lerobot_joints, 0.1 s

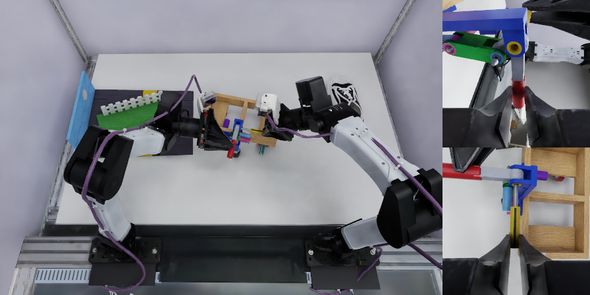R joints 22 81 64 -32 -38 -47, 300 -93 178, 23 77 -60, 97 -18 15, 11. L joints -23 103 49 34 69 -66, 266 11 164, -6 -99 -14, -10 -14 99, 16. Camera -181 12 955, 48 2 -88, 1 -100 -2
{"right_j1.pos": 22.0, "right_j2.pos": 81.5, "right_j3.pos": 63.6, "right_j4.pos": -32.1, "right_j5.pos": -38.5, "right_j6.pos": -47.1, "right_grip.pos": 13, "left_j1.pos": -23.4, "left_j2.pos": 102.5, "left_j3.pos": 48.7, "left_j4.pos": 33.6, "left_j5.pos": 69.1, "left_j6.pos": -65.7, "left_grip.pos": 18}

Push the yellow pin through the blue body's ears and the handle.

{"right_j1.pos": 22.4, "right_j2.pos": 81.6, "right_j3.pos": 62.9, "right_j4.pos": -30.2, "right_j5.pos": -37.8, "right_j6.pos": -46.6, "right_grip.pos": 0, "left_j1.pos": -23.1, "left_j2.pos": 102.1, "left_j3.pos": 48.4, "left_j4.pos": 33.8, "left_j5.pos": 68.0, "left_j6.pos": -65.7, "left_grip.pos": 0}
